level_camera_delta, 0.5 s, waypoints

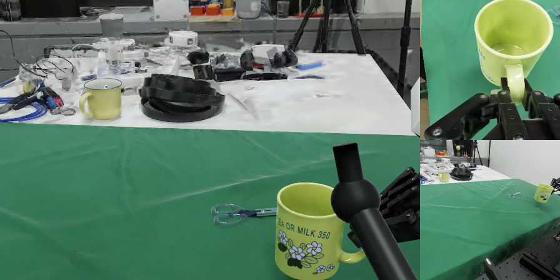R 187 362 548, -67 71 23, 33 0 95, 18. Camera 464, 0 40 92, 100 0 0

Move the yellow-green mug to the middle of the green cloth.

R383456597483483437482
